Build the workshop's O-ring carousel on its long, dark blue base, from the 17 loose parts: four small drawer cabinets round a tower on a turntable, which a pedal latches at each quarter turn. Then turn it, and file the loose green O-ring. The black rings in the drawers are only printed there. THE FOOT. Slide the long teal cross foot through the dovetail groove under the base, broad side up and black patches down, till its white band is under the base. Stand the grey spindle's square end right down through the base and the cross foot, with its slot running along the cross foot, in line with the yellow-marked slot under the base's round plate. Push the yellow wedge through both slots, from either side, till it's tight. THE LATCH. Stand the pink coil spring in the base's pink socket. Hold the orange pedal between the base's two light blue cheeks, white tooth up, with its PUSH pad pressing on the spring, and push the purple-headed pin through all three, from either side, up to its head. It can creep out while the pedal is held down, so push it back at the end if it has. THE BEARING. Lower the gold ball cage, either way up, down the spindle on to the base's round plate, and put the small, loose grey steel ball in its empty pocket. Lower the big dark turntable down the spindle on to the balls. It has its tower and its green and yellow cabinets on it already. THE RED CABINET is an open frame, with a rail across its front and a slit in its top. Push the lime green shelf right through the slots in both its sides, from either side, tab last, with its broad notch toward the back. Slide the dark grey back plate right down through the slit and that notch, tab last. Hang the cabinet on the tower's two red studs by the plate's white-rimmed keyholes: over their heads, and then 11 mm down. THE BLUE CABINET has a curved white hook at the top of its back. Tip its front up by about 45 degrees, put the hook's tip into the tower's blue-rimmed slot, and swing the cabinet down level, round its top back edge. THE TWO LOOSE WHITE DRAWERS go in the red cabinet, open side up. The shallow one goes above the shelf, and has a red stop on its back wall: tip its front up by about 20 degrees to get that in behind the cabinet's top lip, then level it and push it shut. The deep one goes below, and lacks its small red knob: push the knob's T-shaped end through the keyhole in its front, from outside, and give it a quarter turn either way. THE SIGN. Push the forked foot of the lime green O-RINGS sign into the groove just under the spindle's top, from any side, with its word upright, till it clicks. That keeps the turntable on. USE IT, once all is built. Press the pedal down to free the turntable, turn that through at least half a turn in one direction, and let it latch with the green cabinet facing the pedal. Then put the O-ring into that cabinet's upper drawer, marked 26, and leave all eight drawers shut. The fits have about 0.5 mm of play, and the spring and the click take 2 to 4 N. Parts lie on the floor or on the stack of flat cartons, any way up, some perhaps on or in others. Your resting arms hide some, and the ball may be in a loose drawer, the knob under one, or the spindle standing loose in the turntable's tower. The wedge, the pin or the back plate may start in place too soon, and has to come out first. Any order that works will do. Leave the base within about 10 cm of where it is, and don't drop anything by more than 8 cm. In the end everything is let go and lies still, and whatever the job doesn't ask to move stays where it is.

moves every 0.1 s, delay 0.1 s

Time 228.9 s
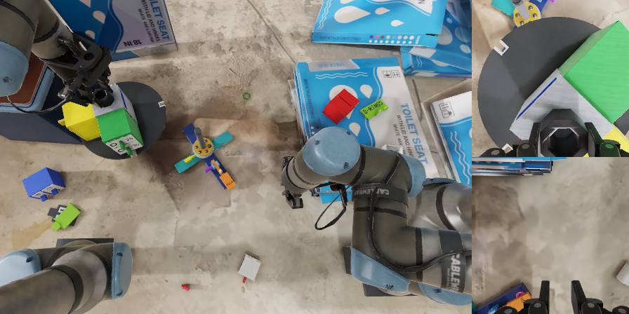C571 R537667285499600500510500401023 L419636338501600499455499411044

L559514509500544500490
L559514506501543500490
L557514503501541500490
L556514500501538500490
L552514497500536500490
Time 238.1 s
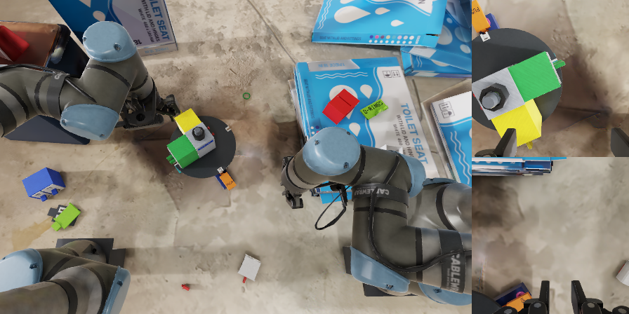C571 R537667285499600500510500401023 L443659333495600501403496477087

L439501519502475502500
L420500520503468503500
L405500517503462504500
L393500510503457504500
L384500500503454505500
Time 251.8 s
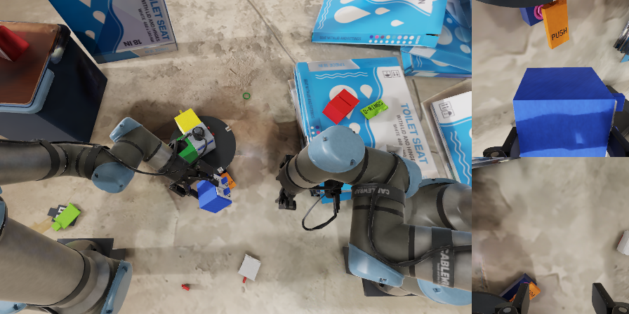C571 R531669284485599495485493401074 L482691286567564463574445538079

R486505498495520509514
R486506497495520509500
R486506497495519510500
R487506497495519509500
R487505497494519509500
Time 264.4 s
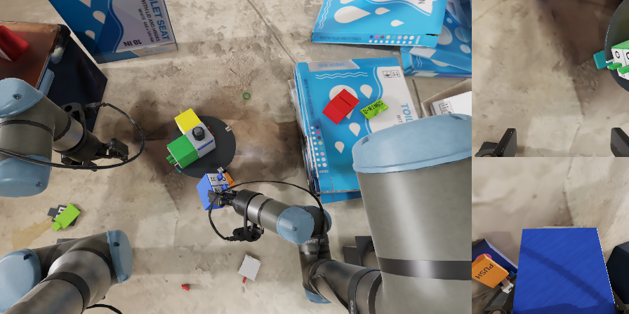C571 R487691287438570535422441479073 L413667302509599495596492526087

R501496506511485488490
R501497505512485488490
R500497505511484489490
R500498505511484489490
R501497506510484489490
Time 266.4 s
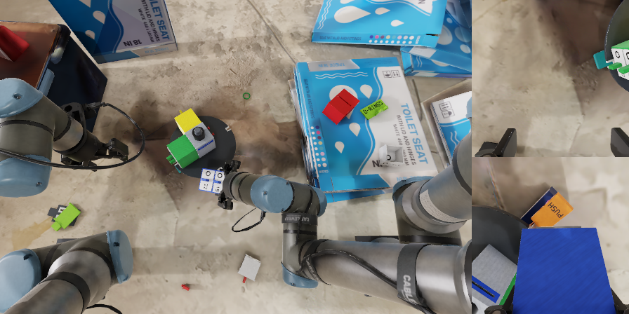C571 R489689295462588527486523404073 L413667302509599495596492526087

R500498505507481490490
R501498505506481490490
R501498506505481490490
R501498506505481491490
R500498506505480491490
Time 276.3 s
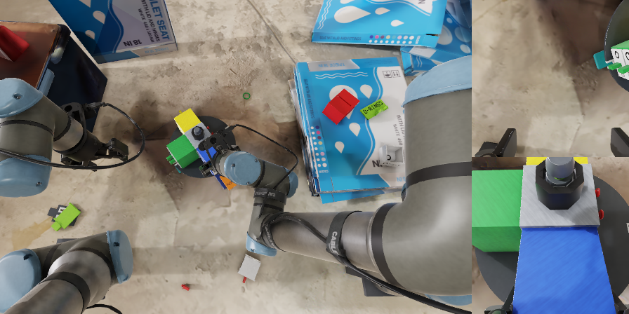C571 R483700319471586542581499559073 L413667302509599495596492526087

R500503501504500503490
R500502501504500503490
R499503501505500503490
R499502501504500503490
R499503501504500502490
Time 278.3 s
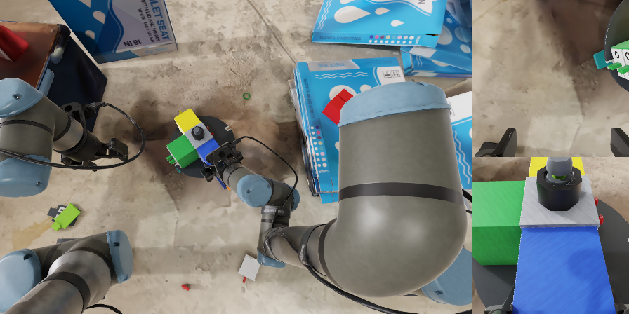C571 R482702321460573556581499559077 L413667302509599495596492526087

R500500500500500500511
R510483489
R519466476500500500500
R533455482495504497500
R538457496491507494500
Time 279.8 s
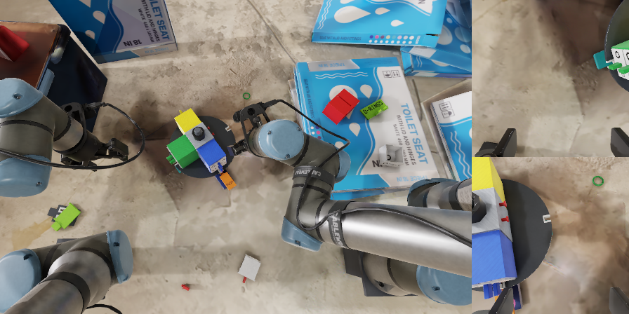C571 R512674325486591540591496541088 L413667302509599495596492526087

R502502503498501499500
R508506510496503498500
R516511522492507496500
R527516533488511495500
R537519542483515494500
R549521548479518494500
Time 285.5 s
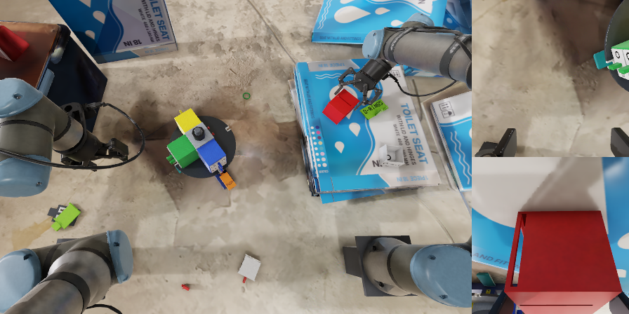C571 R602694371450572452568499426088 L413667302509599495596492526087

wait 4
R500499500500500499460
R500499500500500499460
R500499499500500499460
R500499500500500500460
R500499500500500500460
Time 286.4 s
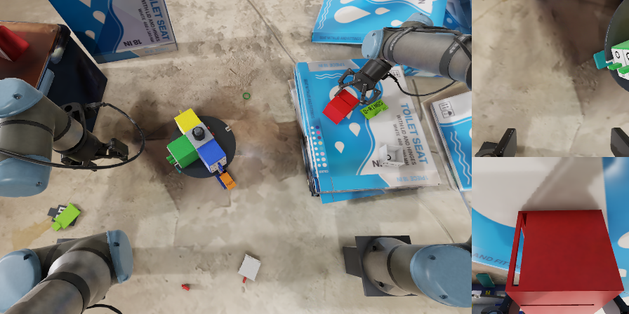C571 R602694371450572452568498426077 L413667302509599495596492526087

R500499501500500500460
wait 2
R496478499501499500490
R492455499503498499490
R474446498508492497490
R461455498512488495490
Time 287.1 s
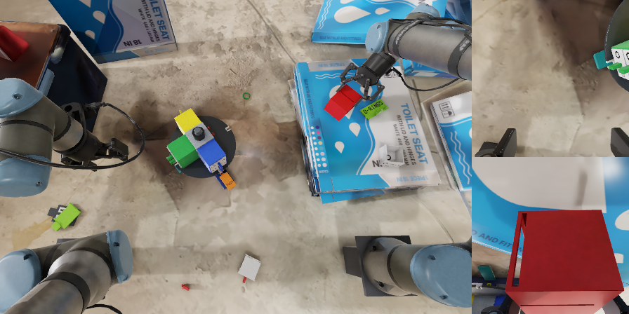C571 R599681371452575454570500429077 L413667302509599495596492526087

R450462496514485493490
R451462496515486493490
R450462496515486493490
R450462496515485494490
R450462496514485494490
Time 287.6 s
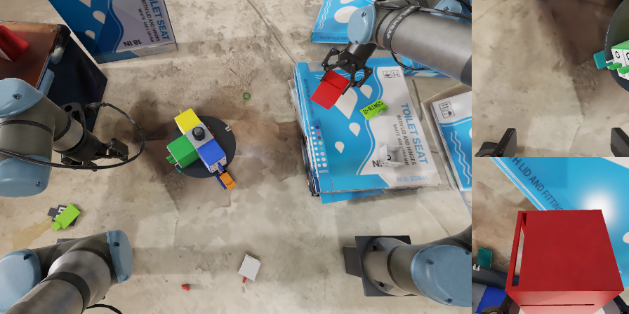C571 R578665369469588463584506446077 L413667302509599495596492526087

R450462496514485493490
R469476498509491496490
R487489500505497498490
hold
hold
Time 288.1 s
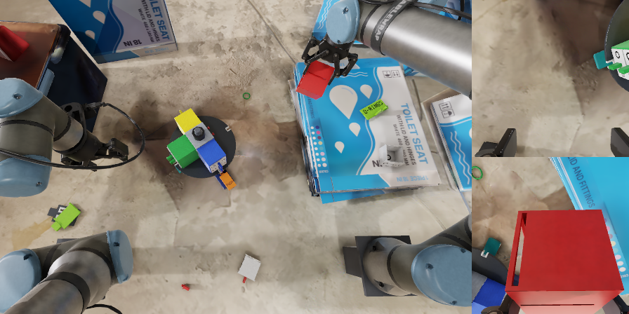C571 R563654368480594473591508460076 L413667302509599495596492526087

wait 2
R499502501
R497507503501498500490
R495514505503497499490
R492523508505495499490
R489530510507495498490
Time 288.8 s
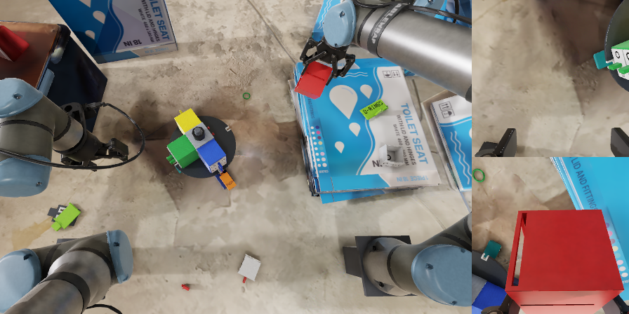C571 R562657369481595475592508463076 L413667302509599495596492526087

R487537513508493498490
R485541514510492498490
R483545514511491498490
R481548513512491498490
R480550513513491497490
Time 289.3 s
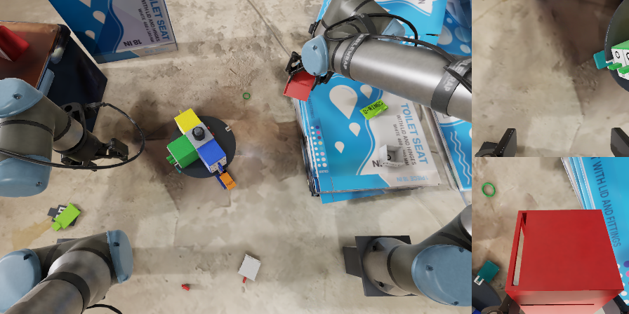C571 R555674375486598488596511475076 L413667302509599495596492526087

R480551512515490497490
R479550510516490497490
R480548507516490497490
R480546505516490497490
R481543502516490498490
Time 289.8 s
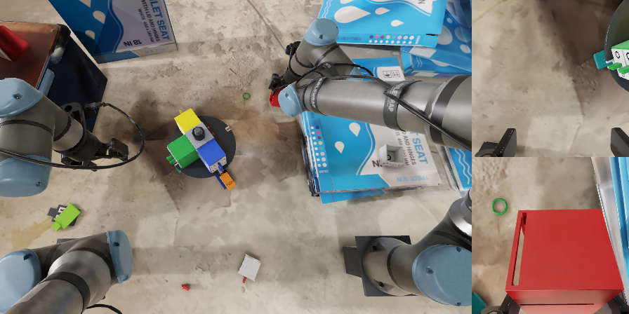C571 R546696380490599511599511493076 L413667302509599495596492526087

R482540500516490498490
R484535497516491498490
R486530494517491498490
R489525492517492499490
R491521490516493499490
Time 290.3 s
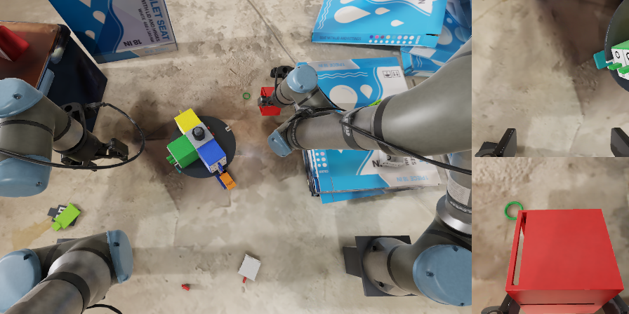C571 R537713379489592538599507512076 L413667302509599495596492526087

R493517489515494499490
R495513487514494499490
R498509486514495500490
R500505486513495500490
R501502486512496500490
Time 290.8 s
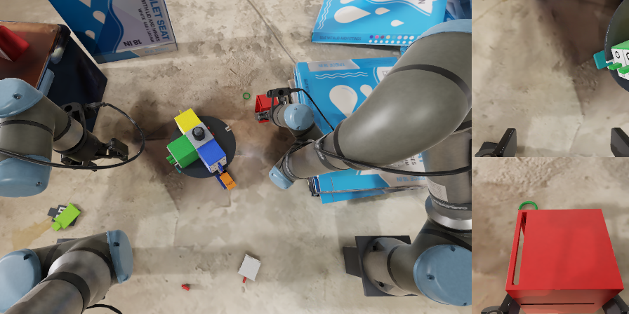C571 R535717374485582555598504521076 L413667302509599495596492526087

R502500488510496500490
R502499488509497500490
R503499490507498500490
R503499491506499500490
R503499494504499501490
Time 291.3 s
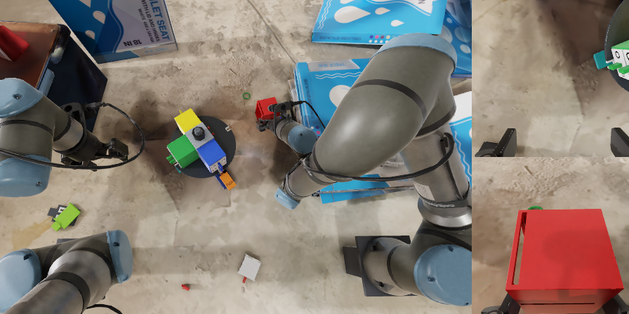C571 R536716369482572567597501526076 L413667302509599495596492526087

R502500496
R501500498
hold
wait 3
R500505500
R500508500
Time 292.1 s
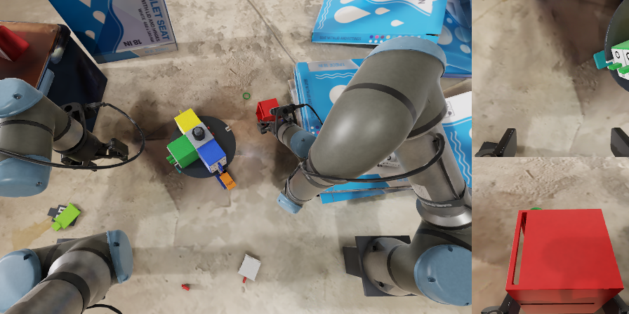C571 R537716368481571568596501527076 L413667302509599495596492526087

R500510500
R500509500
R500509500
R500508500
R500507500
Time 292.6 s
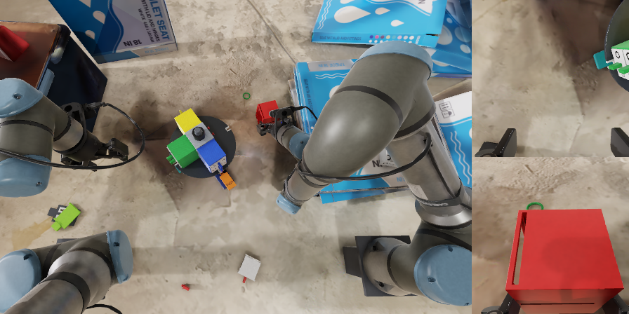C571 R537720368481571568596501527076 L413667302509599495596492526087

R500505500
R500504500
R500504500
R500505500
R500505500
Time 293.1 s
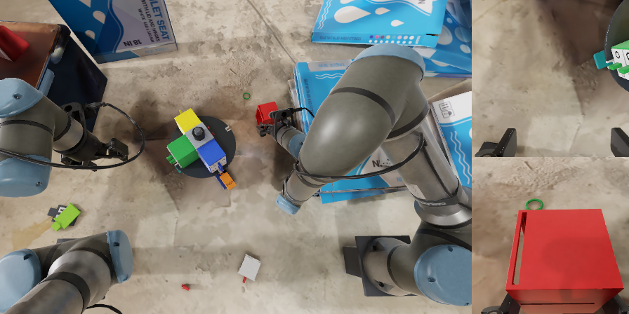C571 R537722368481571568596501527076 L413667302509599495596492526087

R500505500
R499504500
R499504500
R500503500
R500503501
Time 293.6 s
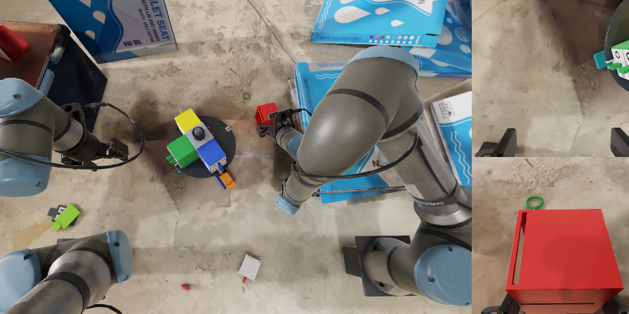C571 R537724368481571568596501527076 L413667302509599495596492526087

R500503501
R500503501
R501504500
R501503500
R501504500
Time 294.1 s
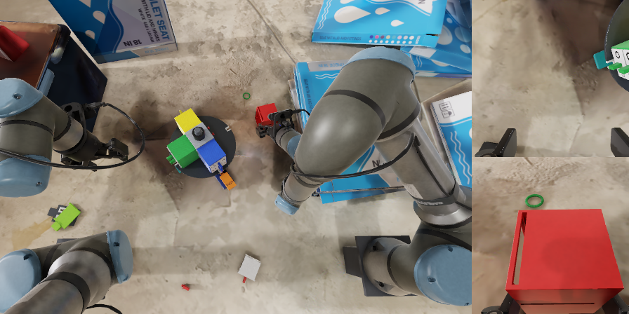C571 R537725368480571568596501527076 L413667302509599495596492526087

R501503500
R500504500
R500502501
hold
hold
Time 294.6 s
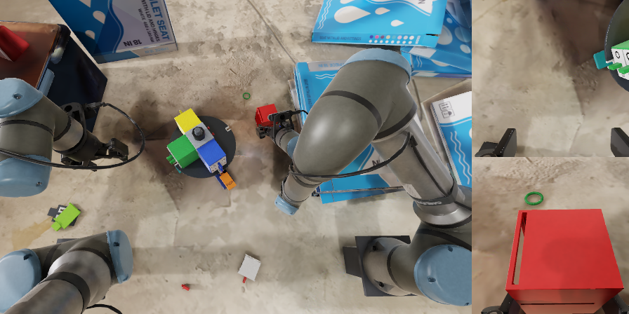C571 R537726368480571568596501527076 L413667302509599495596492526087

hold
hold
R501500500500500500514
R501500500500500500511
R501500500500500500511
R500499500500500500508
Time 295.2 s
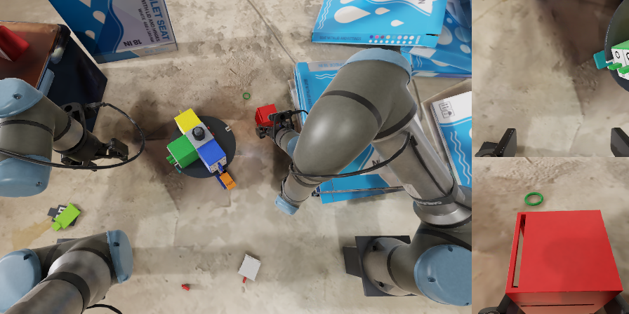C571 R537726368480571568596501527083 L413667302509599495596492526087

R504483484
R509467468500499499500
R509464471500491498500
R506473487499483498500
R503486502498478497500
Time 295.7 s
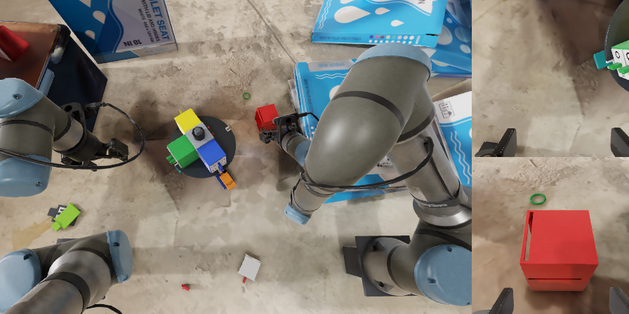C571 R540717360478572566594499533087 L413667302509599495596492526087

R502489507498478497500
R502493510499479496500
R502492510499478497500
R502493509498478497500
R502493510498478497500
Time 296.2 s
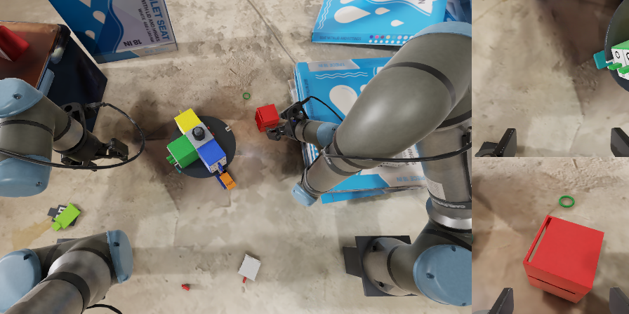C571 R541713362460575553577496564087 L413667302509599495596492526087

R502493510498479497500
R502493510499478497500
R502492509498478497500
R502492509499478496500
R503492510498478496500
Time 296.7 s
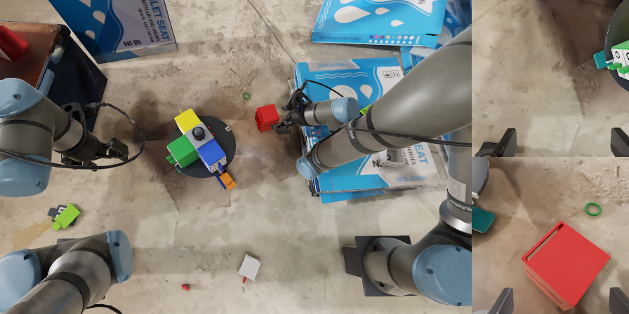C571 R542711366449579534550495587087 L413667302509599495596492526087

R503493510499479497500
R502494507499486498500
R501495505499488498500
R501495505499487498500
R502494507499486498500
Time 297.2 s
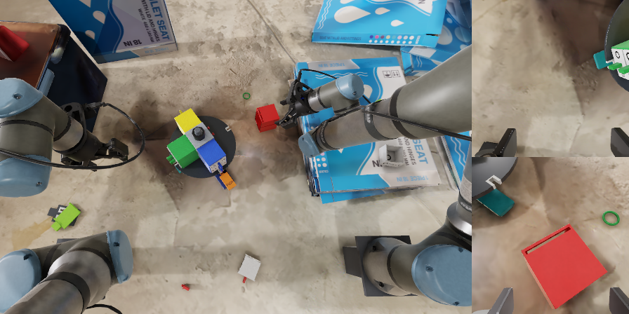C571 R543709369446582517525496597087 L413667302509599495596492526087

R502495506499487498500
R501495506499488498500
R501495506500488499500
R501495505500490499500
R501496504500491499500
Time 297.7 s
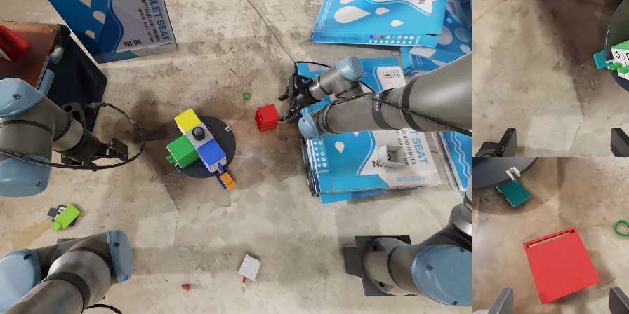C571 R544707372446584504503497600087 L413667302509599495596492526087

R501496504499492499500
R501496504499492499500
R501496504499493499500
R500496503500494499500
R500496503500495499500
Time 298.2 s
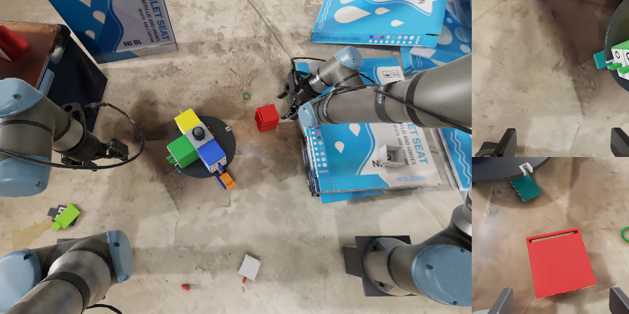C571 R544706373448585497492498600087 L413667302509599495596492526087

R500497502500496499500
R501497503500495499500
R501497503500495500500
R501497503500495500500
R500497503500495499500
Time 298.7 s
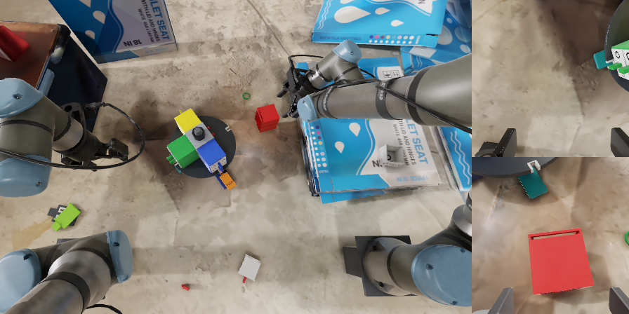C571 R545706374449586493484499599087 L413667302509599495596492526087

R501498502500495499500
R501498503500495499500
R501498502500495499500
R500498503499495499500
R501498502499496499500
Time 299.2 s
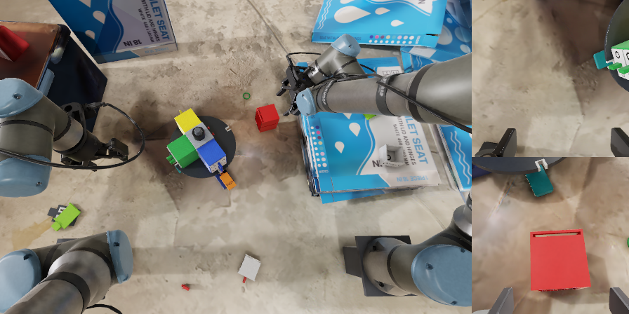C571 R545705375451586488476500597087 L413667302509599495596492526087

R500499502
hold
hold
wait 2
R498505499
R495510499500499500500
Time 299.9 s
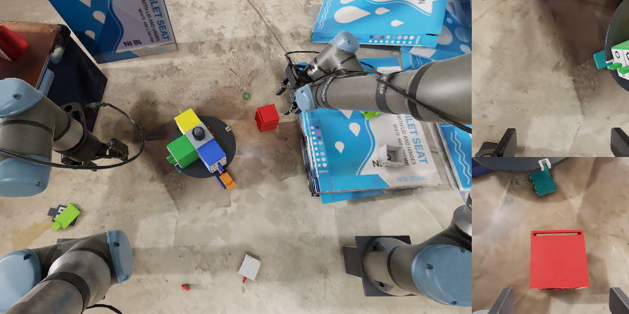C571 R545705376452587486473500596087 L413667302509599495596492526087

R492514498
R491514498
R494508498
R495508499
R495508499501499500500
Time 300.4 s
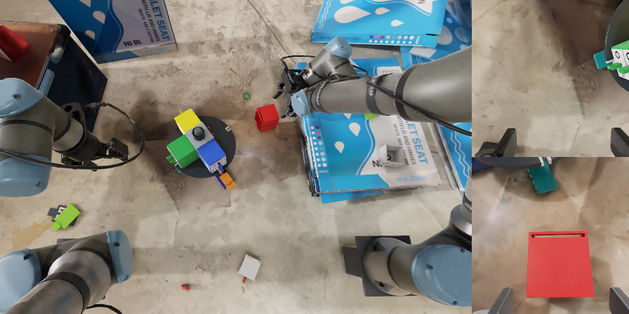C571 R543710375452587486473500596087 L413667302509599495596492526087

R494509498
R494508498
R495508498
R495508498
R496506499
